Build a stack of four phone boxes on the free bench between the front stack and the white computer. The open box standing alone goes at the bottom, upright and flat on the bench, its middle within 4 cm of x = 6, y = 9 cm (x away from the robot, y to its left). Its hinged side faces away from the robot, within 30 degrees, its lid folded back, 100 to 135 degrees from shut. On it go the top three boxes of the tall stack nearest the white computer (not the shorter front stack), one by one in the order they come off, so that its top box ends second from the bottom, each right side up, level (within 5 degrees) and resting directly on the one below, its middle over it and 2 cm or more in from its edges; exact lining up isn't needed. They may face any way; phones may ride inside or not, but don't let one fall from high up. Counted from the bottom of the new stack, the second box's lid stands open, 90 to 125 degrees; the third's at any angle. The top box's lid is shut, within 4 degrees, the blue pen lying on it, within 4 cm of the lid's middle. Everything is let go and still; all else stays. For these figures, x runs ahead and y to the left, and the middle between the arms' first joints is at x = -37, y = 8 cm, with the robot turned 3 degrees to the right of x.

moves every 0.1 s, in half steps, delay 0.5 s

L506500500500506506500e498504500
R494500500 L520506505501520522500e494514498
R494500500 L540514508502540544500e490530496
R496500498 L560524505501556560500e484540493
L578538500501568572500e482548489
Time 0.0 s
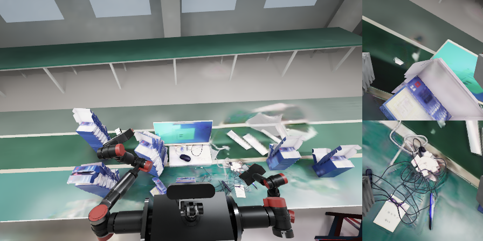C548 R608759359499581559579465549070e638758294 L413686387498560580587463531070e432706347

L591554490500580580500e481554485
L595570476500586580500e481556483
L594580464501586576500e481556481
L584584454499580568500e483550481
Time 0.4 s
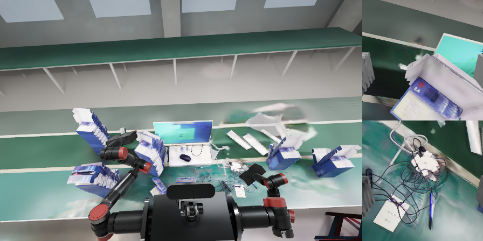C548 R608759359499581559579465549070e638758294 L421687388502558582600491504070e430711346

L570578451497570558500e487540481
L550564456496556544500e491530486
L527542471497532524500e494520490
L508518490500510508500e496510496
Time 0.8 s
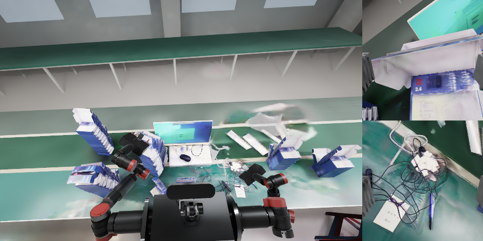C548 R608759359499581559579465549070e638758294 L441700384517562577570548446070e427721343

L500506498
hold
hold
hold
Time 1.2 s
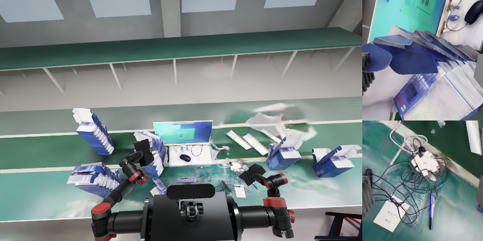C548 R608759359499581559579465549070e638758294 L453713375525570567524563426070e424727340

hold
L504512500496504506500e498504498
L510542502491512518500e492516492
L518582501483524531500e485534479
L524622493474536541500e477548471
L525656481466546545500e472556461
L520680463460550542500e468560453
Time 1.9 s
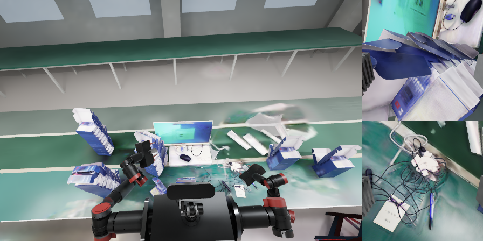C548 R608759359499581559579465549070e638758294 L454714375525571566521563425070e423730339

L513692443456554538500e468560449
L503692424452554534500e470554447
L494676412453548526500e472546449
L490648409459540518500e476538453
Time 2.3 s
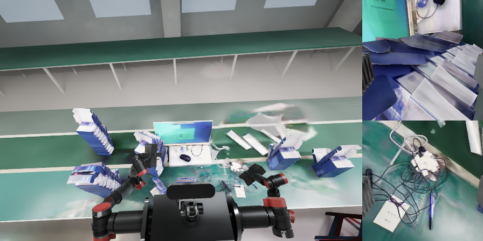C548 R608759359499581559579465549070e638758294 L459739374517587546482549415070e419738334

L489612423467530513500e482528463
L492566452480518507500e489516477
L497522482494506502500e496506490
L498504496
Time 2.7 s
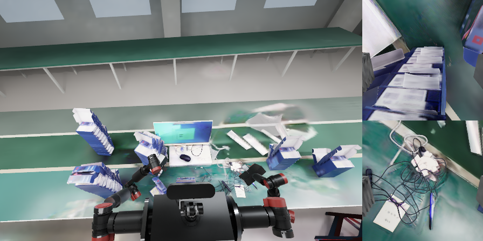C548 R608759359499581559579465549070e638758294 L460779360504599510439510421070e413749324

hold
hold
hold
hold
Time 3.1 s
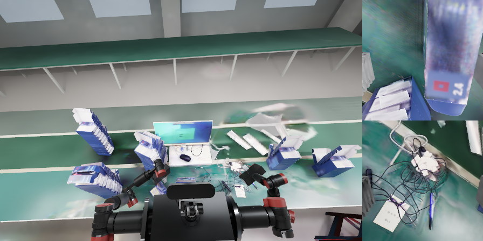C548 R608759359499581559579465549070e638758294 L459795349497600494428494431070e410754318

L500512498500500500493
L500520498498500500493
L500522496498500500486
L500516498500500500486e513514481
L500514498500500500486e517516479
L502516496500500500486
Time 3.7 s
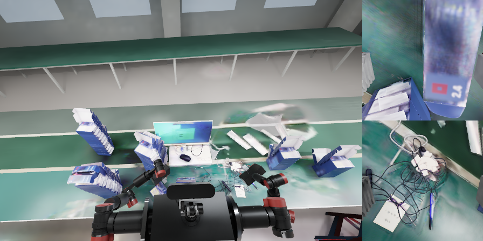C548 R608759359499581559579465549070e638758294 L459796349498600494428494431067e410754317

L500516496500500500486
L500514498500500500486
L500512498500500500486
L500510498500500500489e515510485
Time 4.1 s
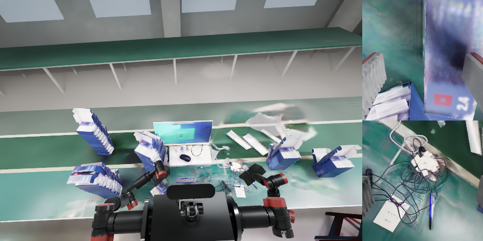C548 R608759359499581559579465549070e638758294 L458800348498600493428494431048e410756314

L500510498500500500494e517512483
L500510498
L500508500
L500508498
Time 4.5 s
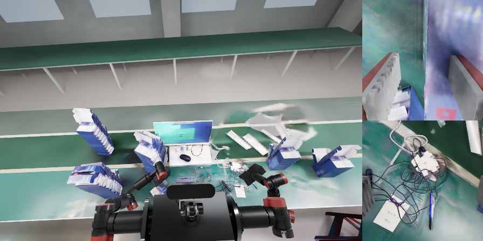C548 R608759359499581559579465549070e638758294 L459803348498600493428494431028e411757312

L500506498
L500506500e515506489
L500506500e515506489
L500506498
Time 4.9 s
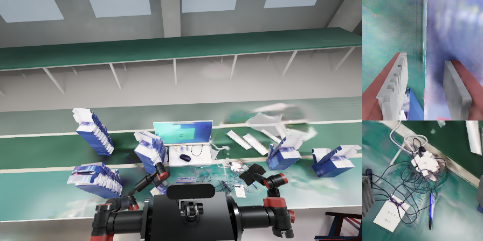C548 R608759359499581559579465549070e638758294 L459805348498600494428494431023e412759310

L500506498
L500504498
L500504500
L500506500
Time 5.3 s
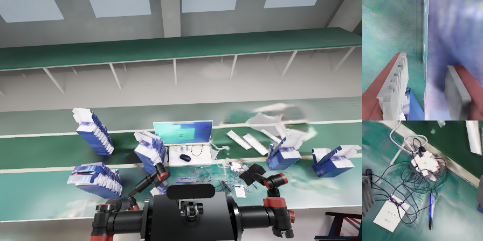C548 R608759359499581559579465549070e638758294 L459806348498600494428494431022e413760308

L500506500e512504491
L500504498498500500493e512504491
L500500498498500500493
L500500500500500500488
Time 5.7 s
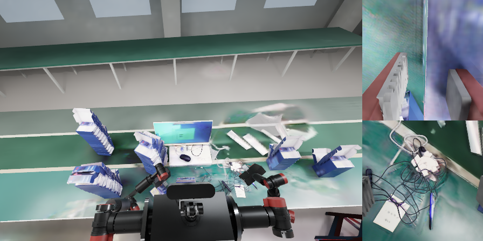C548 R608759359499581559579465549070e638758294 L459807347498600494428494431022e414760307

L500500500500500500489
L500500500500500500493
hold
hold
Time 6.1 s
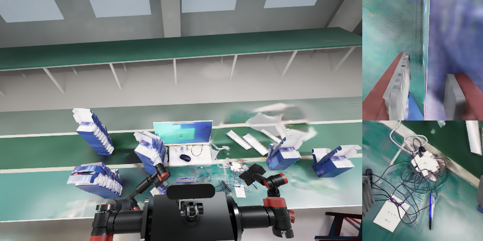C548 R608759359499581559579465549070e638758294 L458808347498600493428494431017e415761306

hold
hold
hold
hold
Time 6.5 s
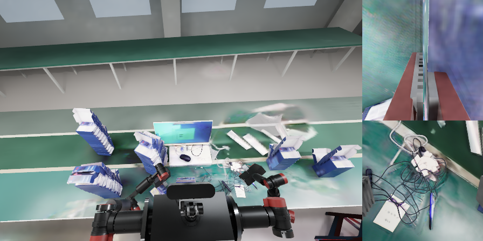C548 R608759359499581559579465549070e638758294 L458808347498600493427494432002e415761306

L500498500
L500494500
L500496500
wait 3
L506498510504496498500
L511498523506490496500
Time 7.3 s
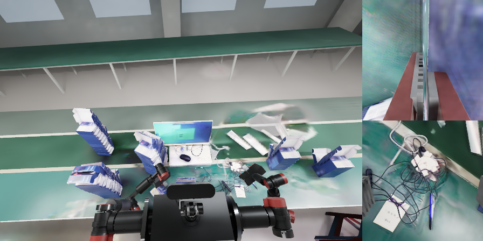C548 R608759359499581559579465549070e638758294 L458808347497600493428493431002e415761306

L511498527506486494500
L511498527508486494500
L507498516504492496500
L507500514504494496500
L511500523506490496500
L513500525506488496500
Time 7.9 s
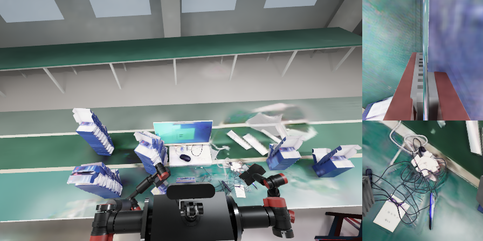C548 R608759359499581559579465549070e638758294 L460808350500600495432497427002e415761306

L513500525506488494500
L511500523504490496500
L511500521504492498500
L511500525504492496500
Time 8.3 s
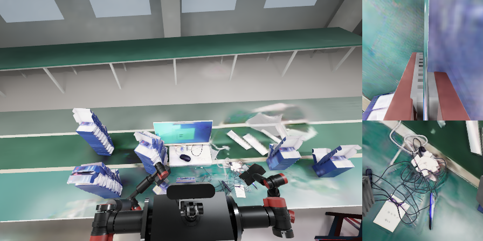C548 R608759359499581559579465549070e638758294 L462808355504600500437503422002e416761306

L511500527504490496500
L513500527504490498500
L513500525504492498500
L513498525504492498500
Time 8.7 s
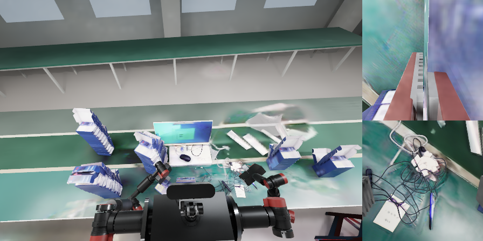C548 R608759359499581559579465549070e638758294 L464808359506600504443507418002e418760307

L507498516502494498500
L507500516502496498500
L511500523502494500500
L513498525502492500500
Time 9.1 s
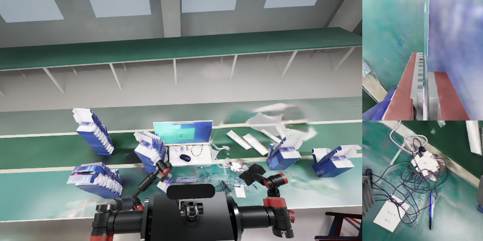C548 R608759359499581559579465549070e638758294 L467808365508599507449510414002e420760308

L513500525502494498500
L513500527502494498500
L513498527502492500500
L513498525502494500500
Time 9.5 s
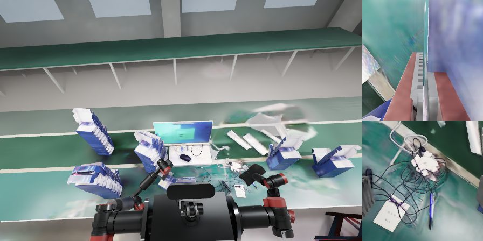C548 R608759359499581559579465549070e638758294 L469808369508599509453512412002e422758310

L515500521502494498500
L519500521500494498500
L521498521500494500500
L521498519502494500500
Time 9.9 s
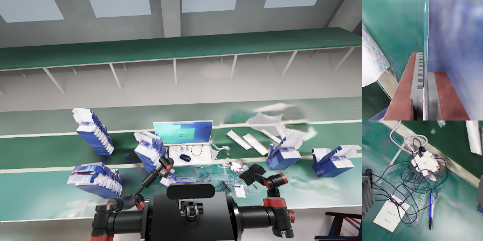C548 R608759359499581559579465549070e638758294 L472808374508599511458513410002e425756313

L521500519502494500500
L519500521502494500500
L519498519502494498500
L521498513502494498500
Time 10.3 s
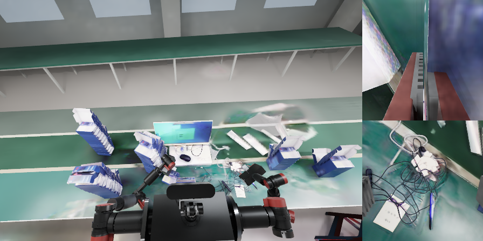C548 R608759359499581559579465549070e638758294 L475808379508599512462514408002e429754315

L526498511
L528500509500496500500
L526498509500494500500
L526498509502494500500
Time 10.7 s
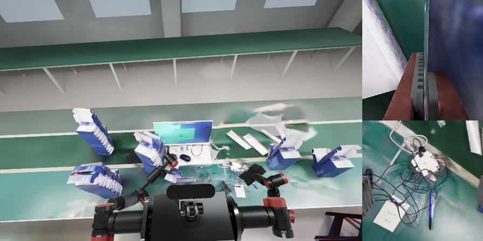C548 R608759359499581559579465549070e638758294 L480808383508599513466515407002e433751318

L526500511502494500500
L524500509
L516498507
L514498503500498500500
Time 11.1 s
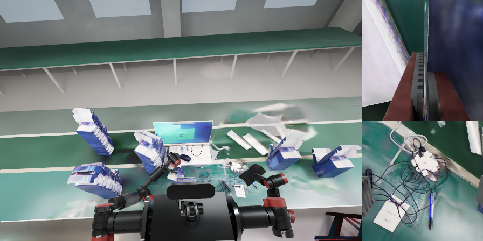C548 R608759359499581559579465549070e638758294 L485808385508599514470516406002e437749319

L518500503500496500500
L518500505
L516500503502498498500
L514500503502496498500
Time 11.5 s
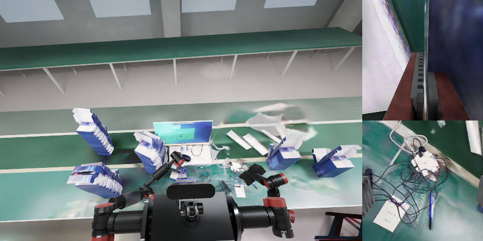C548 R608759359499581559579465549070e638758294 L490808386507599515472516405002e441746321

L512500503
L514500503
L512500501
L510500502500498500500
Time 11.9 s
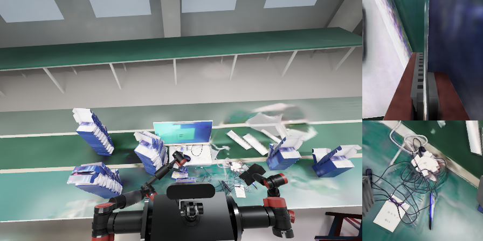C548 R608759359499581559579465549070e638758294 L493808387507598516475517405002e443744322

L508500502
L508498502e496492510
L508500500e493492512
L506500502
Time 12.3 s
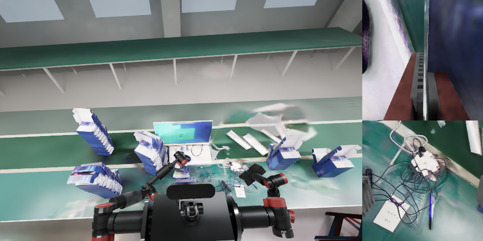C548 R608759359499581559579465549070e638758294 L496808388507598516476518405002e445743322

L504500502500498500500
L504500502
L506500500
L506500500
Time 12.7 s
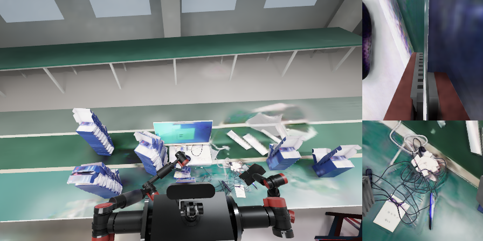C548 R608759359499581559579465549070e638758294 L498808388507598516476518404002e446742323

L506500502500498500500
L506500502
L506500502
L506500500
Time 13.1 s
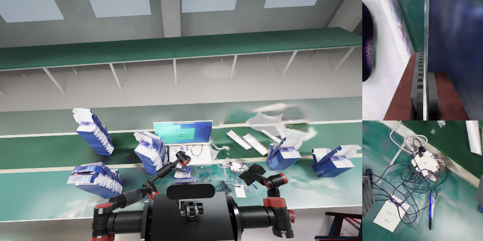C548 R608759359499581559579465549070e638758294 L498808388507598516477517404002e446741324

L504502500502498500513e492498508
L502504500500498500513e488498509
L498502500500500500506
hold
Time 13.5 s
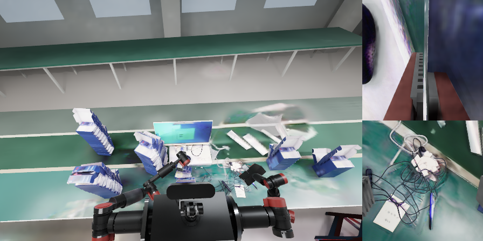C548 R608759359499581559579465549070e638758294 L499808388506598516477517404002e447740324

hold
hold
hold
L501498512504500498516
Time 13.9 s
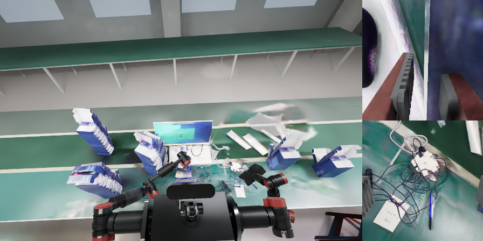C548 R608759359499581559579465549070e638758294 L500808388507598517479518404014e446739325

L505494524510500496516
L505494522510500498508
L505494522510500498500
L505492526512500497500
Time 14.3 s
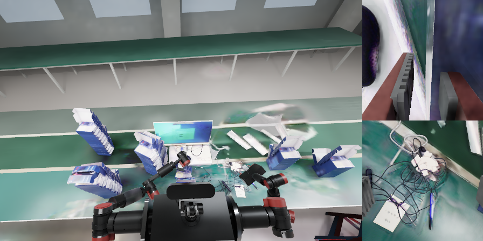C548 R608759359499581559579465549070e638758294 L501808389507598517479518404014e446739325

L503494520508500498500
L503498522510500498500
L505500526514500497500
L503500522510500496500
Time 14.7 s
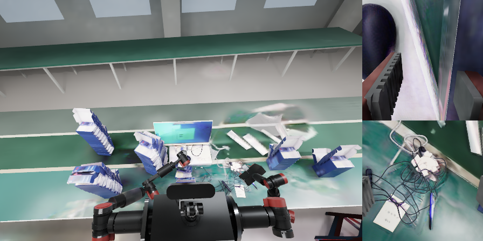C548 R608759359499581559579465549070e638758294 L502807394509597524479526406030e445740325

L503504520510500498500
L507506526514500499500
L505506520512500497500
L500492504
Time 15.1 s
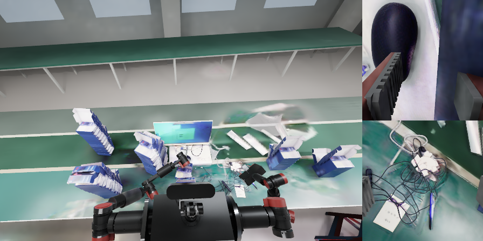C548 R608759359499581559579465549070e638758294 L503806399511594533480534408030e444741325

L496480494
L498480494
L496480494500500502494e508506490
L496478492500500502494e509506488
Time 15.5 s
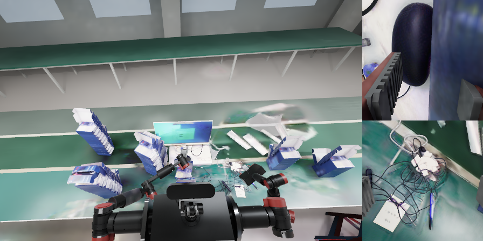C548 R608759359499581559579465549070e638758294 L503807404513591541481542411030e443742324

L500482492
L498480492
L496476490
L496482492
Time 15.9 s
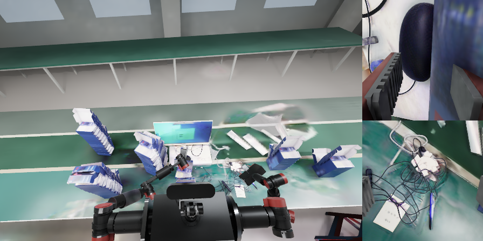C548 R608759359499581559579465549070e638758294 L502803403512590541481543412027e442743323

L496482492
L496478490
L498482492
L498492496
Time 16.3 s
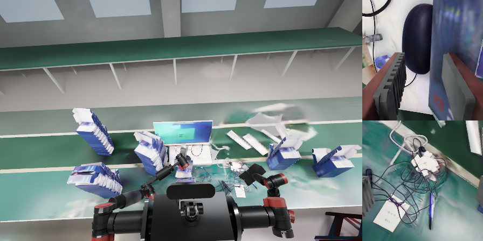C548 R608759359499581559579465549070e638758294 L503797401512590541481543412025e443744322

hold
hold
hold
L502500496498500496500e494504498
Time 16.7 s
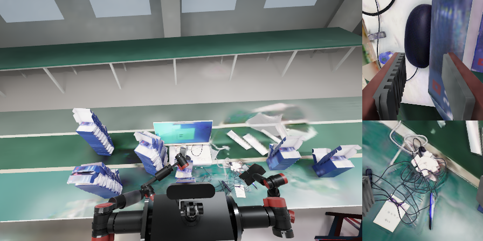C548 R608759359499581559579465549070e638758294 L502793399512590541481543412025e442745322

L509498488493498484500e486510495
L515490477485496469500e474518491
L517476469482494457500e462524488
L518458467480492449500e453528484
L512436466481492443500e449530480
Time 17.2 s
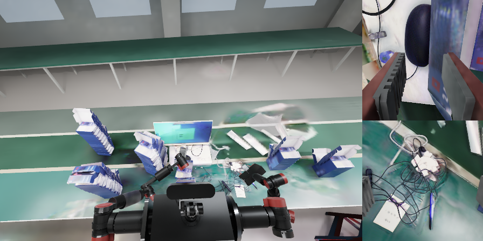C548 R608759359499581559579465549070e638758294 L502793398513590541481543412025e441746321

L503412468485494441500e445530476
L491396468489496443500e445528476
L483386467494498448500e445524474
L475388467498500454500e451520474
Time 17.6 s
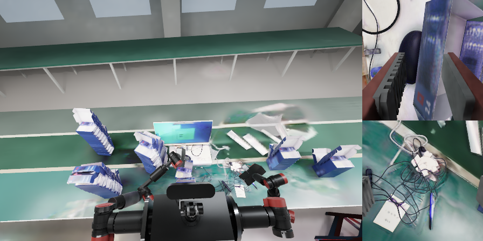C548 R608759359499581559579465549070e638758294 L506787392539587531497534406025e434750319

L473402467502502462500e459516478
L477424471503502474500e469510483
L487456479501502486500e482506491
L494486492e492502496
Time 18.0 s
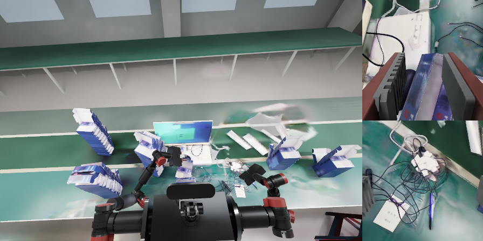C548 R608759359499581559579465549070e638758294 L505765385572564525513524404025e423755314

hold
hold
hold
hold
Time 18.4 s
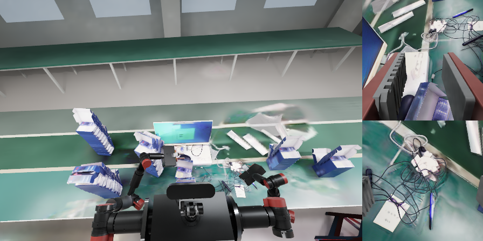C548 R608759359499581559579465549070e638758294 L500748379585547525516523404025e416758311

L502498496498500496500e500504494
L511494482493498486500e501512478
L520486467483498471500e500522456
L520476455476496457500e501530436
L514466449468492447500e500534414
L502458448461488440500e501532398
